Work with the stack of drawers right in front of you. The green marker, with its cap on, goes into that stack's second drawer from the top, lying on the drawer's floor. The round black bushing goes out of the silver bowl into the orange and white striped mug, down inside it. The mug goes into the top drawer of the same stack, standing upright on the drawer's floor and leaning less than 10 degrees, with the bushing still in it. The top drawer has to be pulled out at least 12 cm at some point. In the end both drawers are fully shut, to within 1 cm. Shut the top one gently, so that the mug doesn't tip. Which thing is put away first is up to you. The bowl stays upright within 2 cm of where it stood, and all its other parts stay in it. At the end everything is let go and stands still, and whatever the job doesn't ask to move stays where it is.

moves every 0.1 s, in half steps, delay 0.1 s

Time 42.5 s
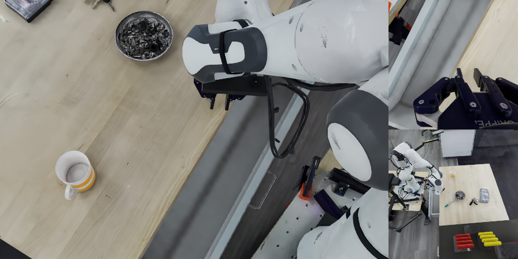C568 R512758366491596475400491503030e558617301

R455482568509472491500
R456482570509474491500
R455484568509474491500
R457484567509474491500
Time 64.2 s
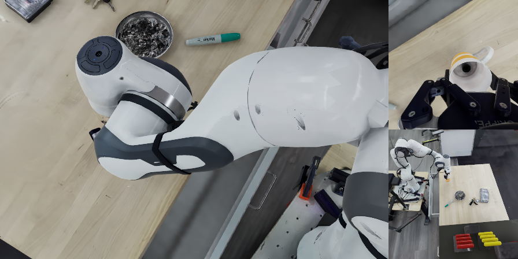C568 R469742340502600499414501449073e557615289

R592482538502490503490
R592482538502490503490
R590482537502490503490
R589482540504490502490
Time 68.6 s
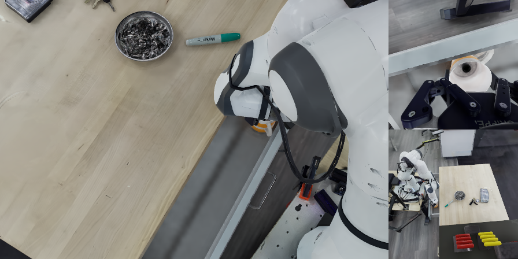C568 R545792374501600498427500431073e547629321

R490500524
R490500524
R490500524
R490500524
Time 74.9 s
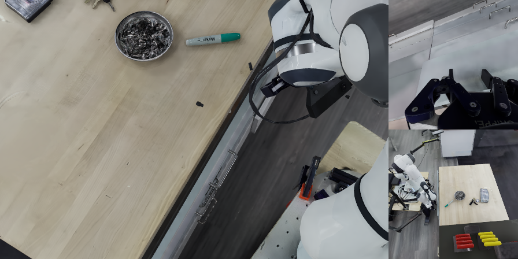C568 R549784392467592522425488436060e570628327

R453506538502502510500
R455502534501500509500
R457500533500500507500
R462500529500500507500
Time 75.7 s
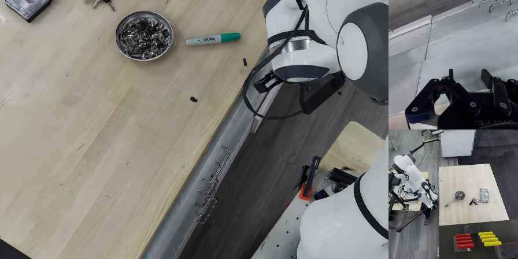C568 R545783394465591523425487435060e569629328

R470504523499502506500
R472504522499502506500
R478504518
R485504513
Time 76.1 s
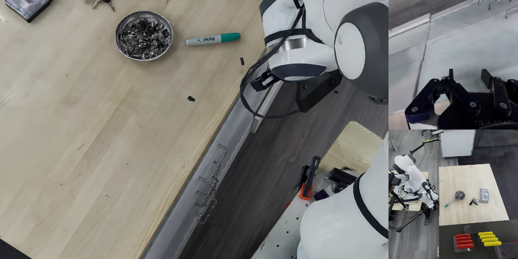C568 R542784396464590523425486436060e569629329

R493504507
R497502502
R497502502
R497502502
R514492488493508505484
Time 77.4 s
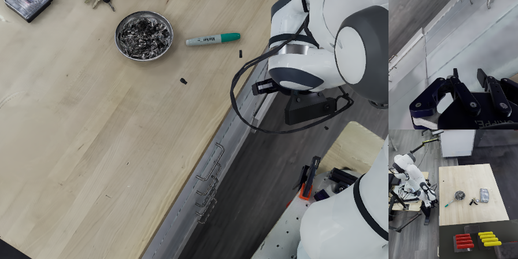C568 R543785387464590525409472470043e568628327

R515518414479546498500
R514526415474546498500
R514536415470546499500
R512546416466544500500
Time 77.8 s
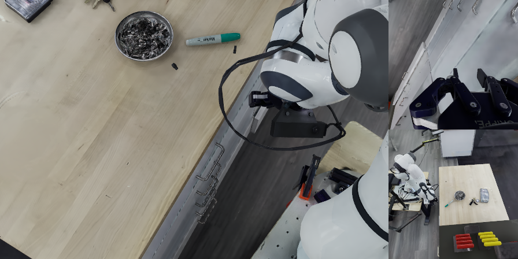C568 R541787378467591525406467495043e566628327

R509554415462542502500
R503560417459538504500
R498562423457538505500
R495566430458534510500
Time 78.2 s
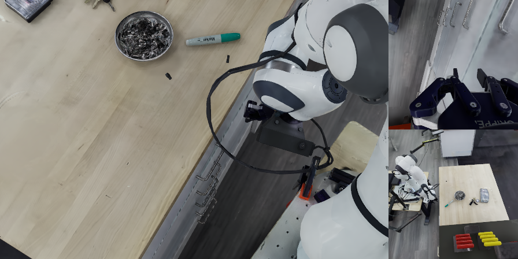C568 R538794368467593515409464521043e566632332

R491568435458532513500
R487572436459526514500
R482574437461522518500
R475576440463516521500
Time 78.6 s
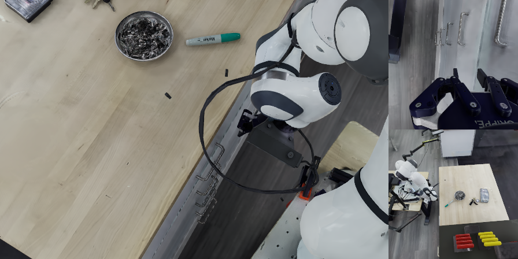C568 R532804359459591501418463543043e574641341

R470574443467510523500
R466578448471506528500
R466580451475502530500
R480560461482502523500
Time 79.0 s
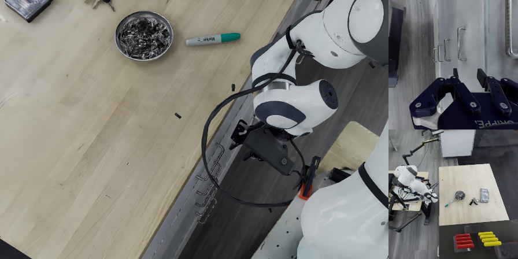C568 R526814353447584490425459552043e582653349

R485558464483500521500
R488550469488500521500
R489544471488498521500
R496536473489500515500
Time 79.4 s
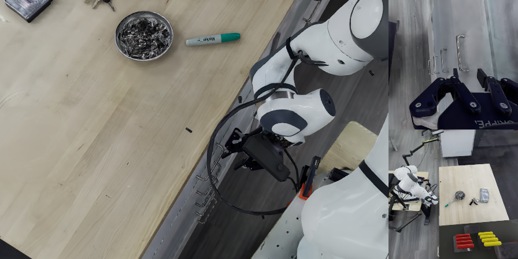C568 R522821351440578485429456555043e586663354

R498530472490500514500
R499522474492498510500
R500518473492498510500
R502514472494498509500
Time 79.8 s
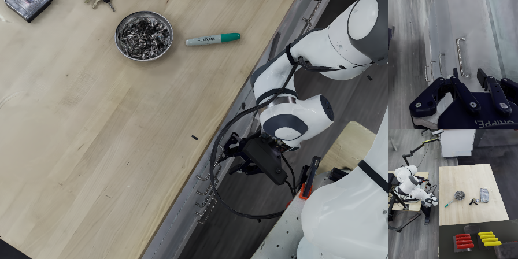C568 R519826349434573482432453556043e587669356

R502514472494498509500
R504512471493498507500
R505512472493498507500
R507508475495498506500
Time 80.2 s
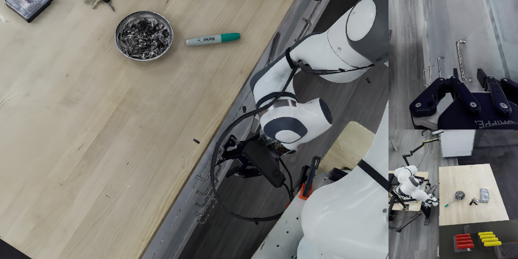C568 R517828347431570481434451557043e588673357

R511506478495498503500
R513502481
R515500480
R516498481
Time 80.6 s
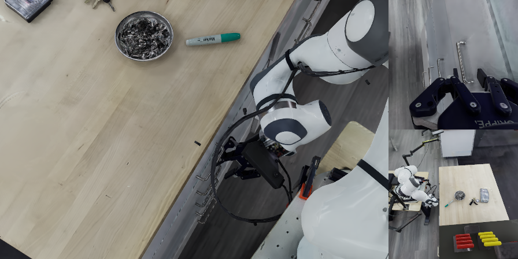C568 R516829347430569480435451558043e588674357

R515498480
R515498480
R510496483
R505494487
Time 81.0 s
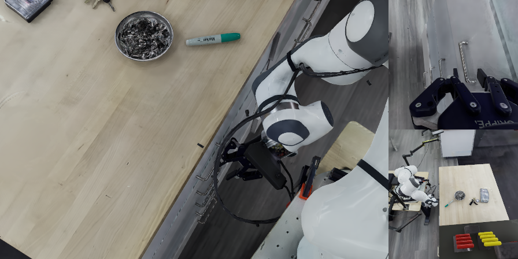C568 R518829346430568479435451558043e588674357

R503494493
R502494499
R501494502
R501494504
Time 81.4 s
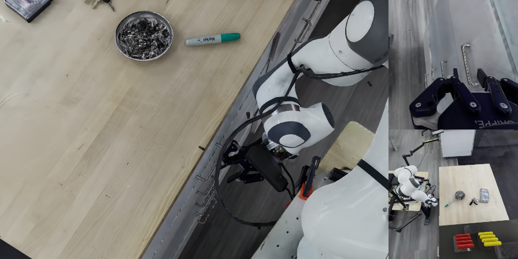C568 R518829344430568478434452558043e588674357

R501494504
R500494503
R501496502
hold
hold
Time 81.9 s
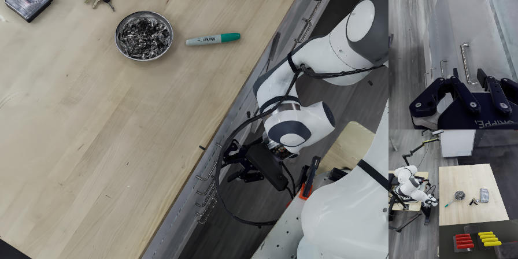C568 R518828345430568478434451558043e588674357

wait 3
R487516499
R477528499
R473540497
R469552497
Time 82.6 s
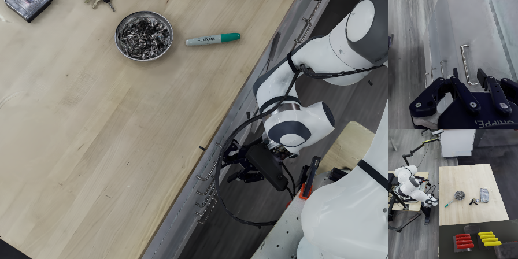C568 R518829344430568478434452558043e588674357

R476566497
R486576500
R494566502
R500554503
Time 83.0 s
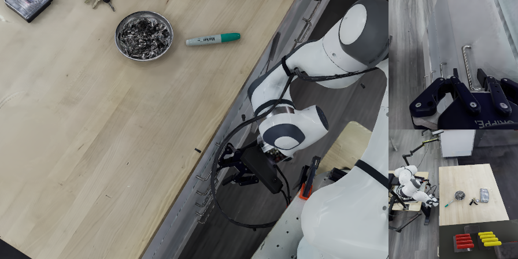C568 R515833343430567477435451558043e587679359

R501542504
R501532504
R507524500502500496500
R515520494498500494500
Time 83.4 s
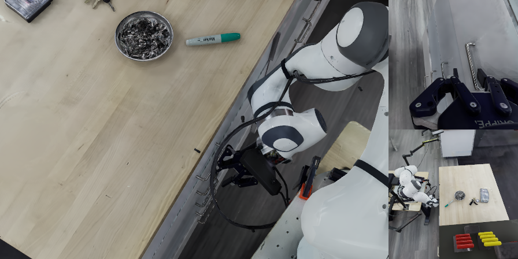C568 R515836343429567477435451559043e587682359

R524514486494500492500
R529508479489498491500
R538504471484498487500
R548502461481496487500
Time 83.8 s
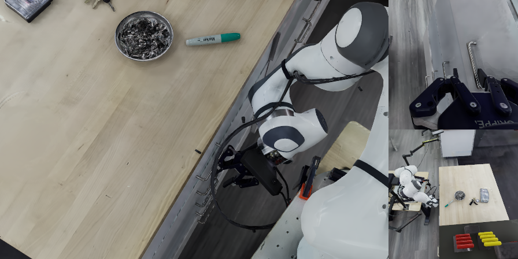C568 R516836343430567476435454561044e586682359

R564504452479496483500
R575508447479496483500
R564508452482496485500
R553510460489496488500
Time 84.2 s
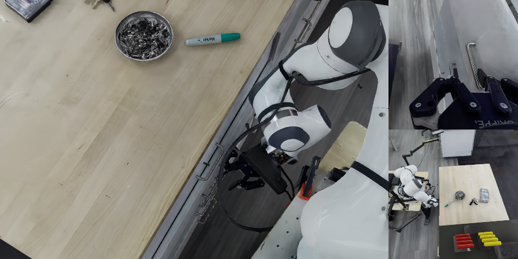C568 R520836340432568471433461563044e583679359

R539490475496498488500
R528468488502500486500
R528438502507502483500
R529412514512504479500
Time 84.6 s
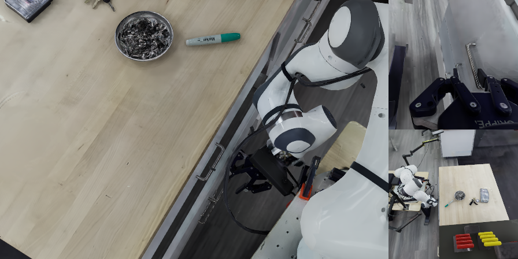C568 R524835338435569470432464564044e582676359

R532392521517504479500
R534382525518504480500
R531382527519504482500
R525386529519504482500
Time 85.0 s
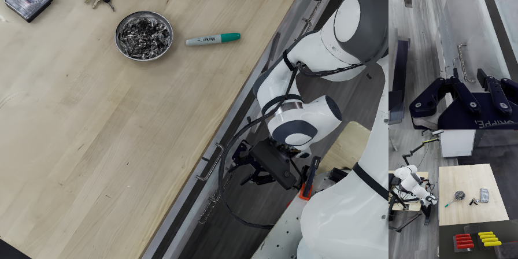C568 R527823342440577476431467564044e580662354

R497420534514504485500
R474452536510502490500
R474480526504502492500
R469502522501500494500
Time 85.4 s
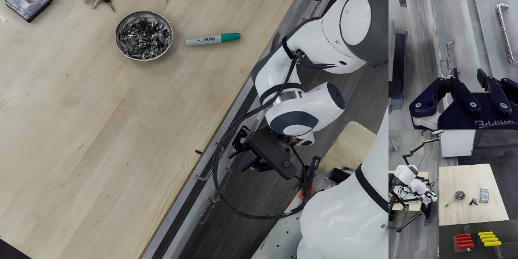C568 R526811348444581482430465562044e577649347

R468512525500502493500
R472514527
R479520522
R484528516
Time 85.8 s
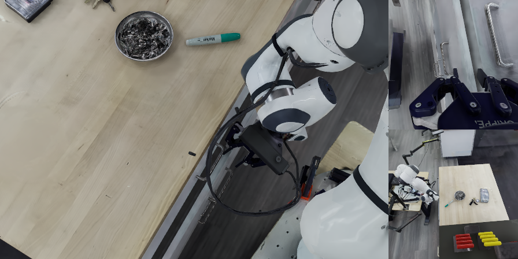C568 R522810350444581482430465562044e574648347

R491534511
R495538511
R497538510
R500538507
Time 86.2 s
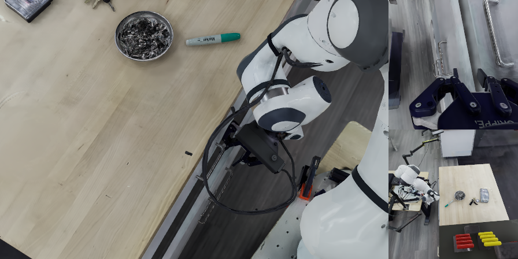C568 R521812351445581482430466562044e573650348

R501538504
R504538502
R504534502
R505530504
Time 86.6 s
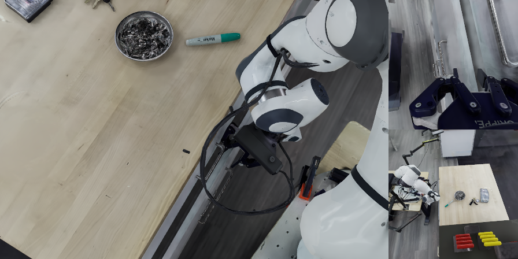C568 R520815351444581482430466563044e574653350

R506524505
R505520507
R505518507
R505516507
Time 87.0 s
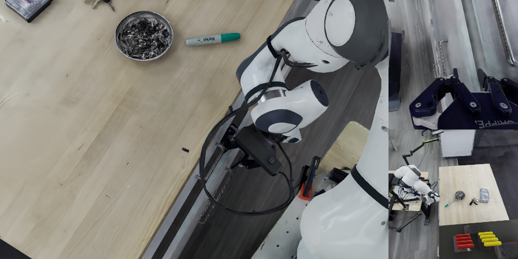C568 R520817351445581482430467563044e574655351

R503514505
R501512502
R503508500
R503504498
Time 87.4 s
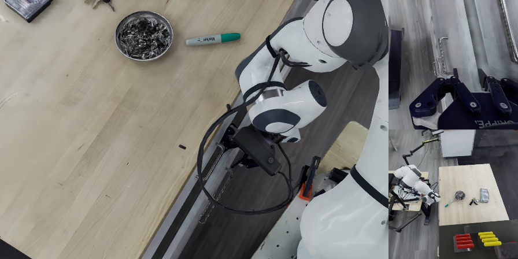C568 R520818352446582483430467563044e573656352

R505502497
R505500497
R505500497
R505500497
R505500497
R505500497
R513500491499498498500
R520500486498496497500
R531496478496494491500
R541494469492490486500
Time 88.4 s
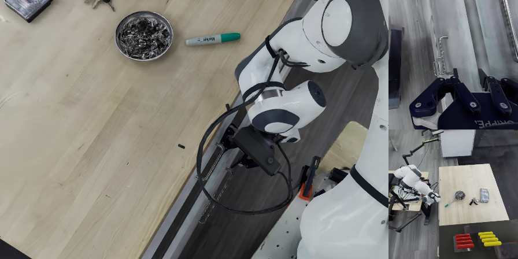C568 R520819352446582483430467563044e573656352

R558486450488484476500
R571480433484478467500
R579476421482476461500
R580476412480474458500
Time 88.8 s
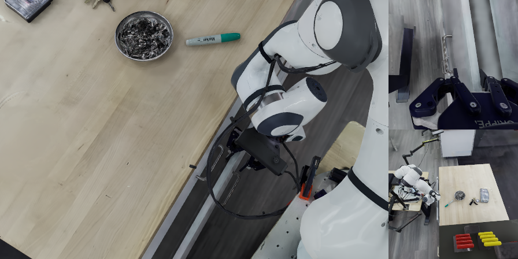C568 R529819347457587475421478558044e566653350

R575474406480474458500
R569474403480474458500
R559474410481476462500
R552472417481480469500
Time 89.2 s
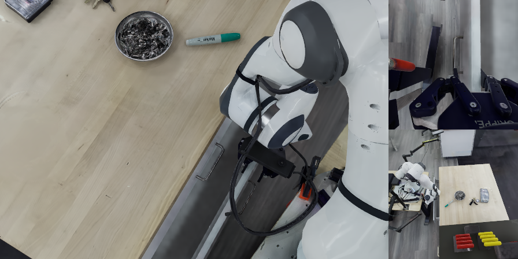C568 R539819338481591465412500548044e553649344

R545476425483486480500
R540480428486492488500
R529480441488496496500
R518480453490498500500
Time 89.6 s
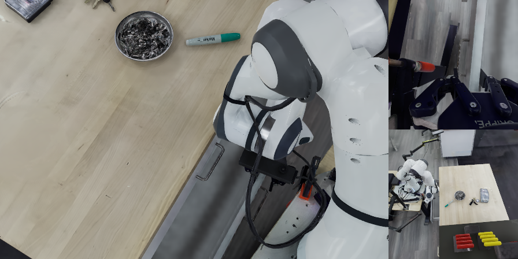C568 R545818332492592461410510543044e545647341

R499460467491498501500
R481438477492498503500
R470390485493492505500
R461348490495486506500
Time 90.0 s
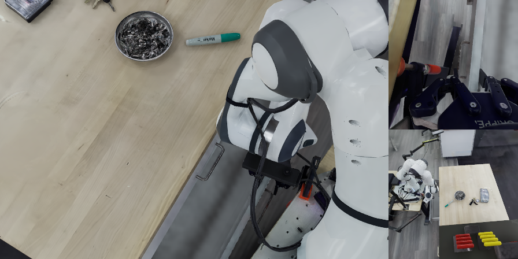C568 R547815330493591459410512541044e545643337

R463364489495490506500
R463368504495478511500
R470380516494466512500
R474394533492456513500
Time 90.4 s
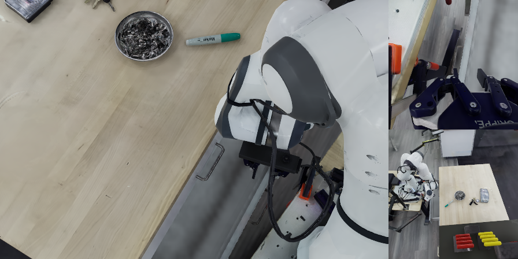C568 R542799334495591459405508530044e547631324

R471402542495452513500
R469404543495450513500
R470406541495446513500
R473404538493444515500
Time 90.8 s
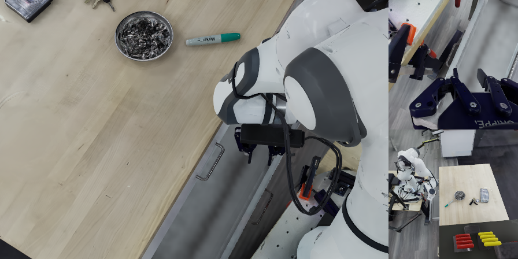C568 R538789342498591458400502510044e551625316

R477402540495442513500
R481406543496442512500
R482410544496442512500
R482416547499442513500
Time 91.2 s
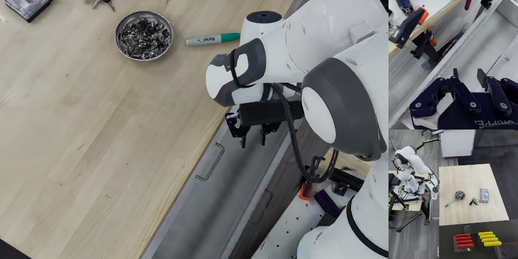C568 R533777349502591458402494482044e555621311

R482420551501442512500
R482426554501442509500
R481428557501440509500
R479434561503440508500
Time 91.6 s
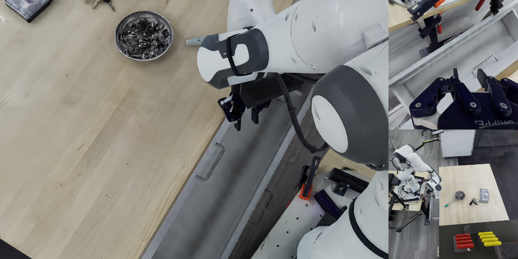C568 R529767360506592462413486452044e557619308

R480438565506442508500
R479446571506442508500
R480452573507442507500
R479462578507442507500
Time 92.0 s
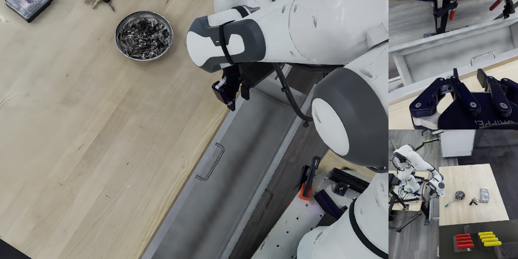C568 R524760369508595468428484432044e556619307

R480470583509442506500
R479476585509444506500
R479480588512444506500
R477480592513444508500
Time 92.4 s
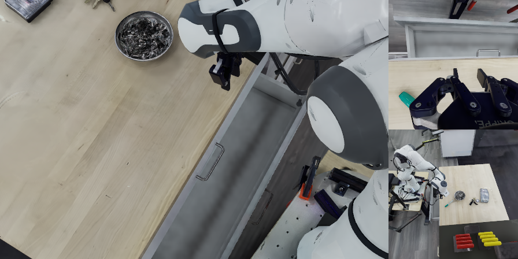C568 R520755381509597477451484415044e555620309

R478480594514446510500
R488484570511460505500
R490486566510464503500
R491490560510466503500
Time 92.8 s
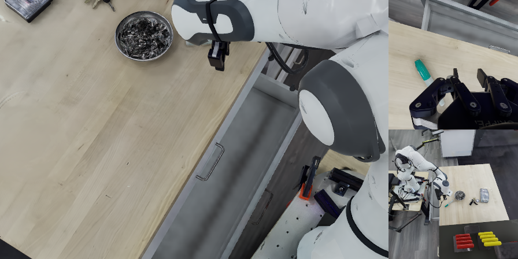C568 R516753392507599485473488405044e554622311

R489490557510468503500
R492492547508474501500
R494490541507476500500
R495490535506480501500
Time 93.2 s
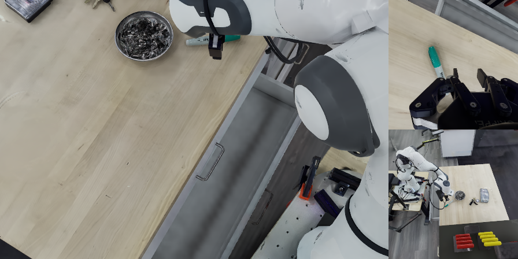C568 R513751400505599491488491401044e553623313

R496488532504482499500
R498490528504484499500
R497490527504484499500
R498490526504486499500
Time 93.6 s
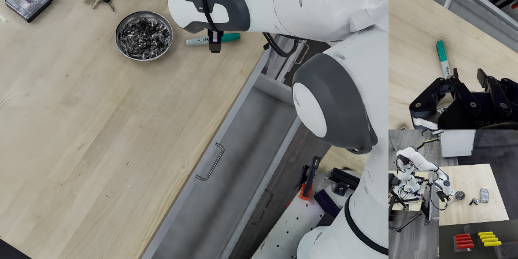C568 R512750403504600493494493400044e553623314

R498490526504486499500
R499492520504488499500
R501496516503492498500
R502498510500494497500
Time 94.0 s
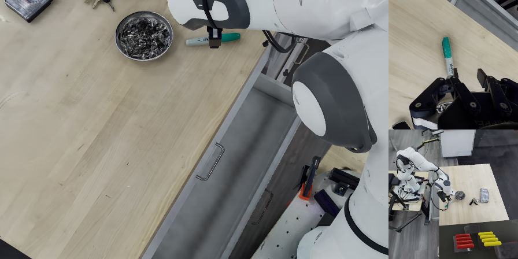C568 R511749405503600495500495400044e552623315

R503498508
R505498507
R505498507
R506498505
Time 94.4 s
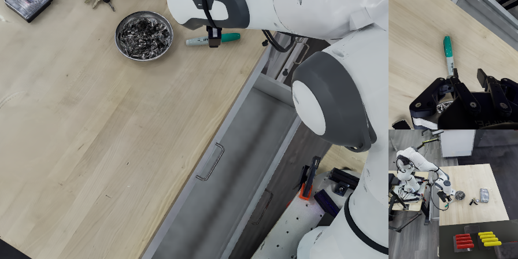C568 R511749406503600495501495400044e553623315

R505498504
R503498500
hold
R502498496
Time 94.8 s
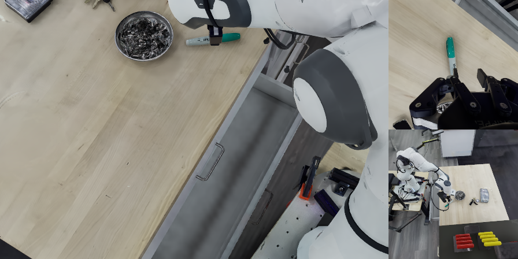C568 R512749407504600496502496400044e553624316

R501498494
R502498496
hold
hold
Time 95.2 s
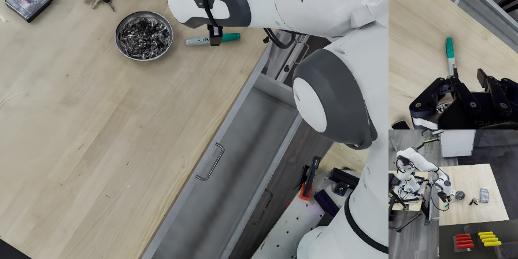C568 R512749406504600495502495400044e553624316

hold
R502518513504496502500
R502538528506490505500
R498550543507484507500
R492558552509482509500
R489548547509486509500
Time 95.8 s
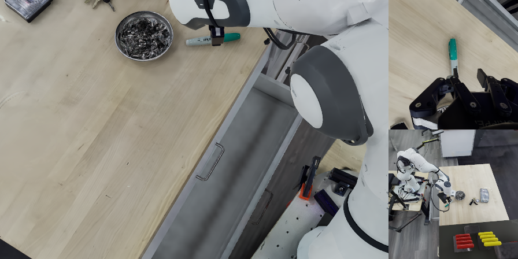C568 R513753410504600497507496400044e552626318

R483544539506490508500
R482538530506492508500
R481532525506494508500
R484524519506494508500
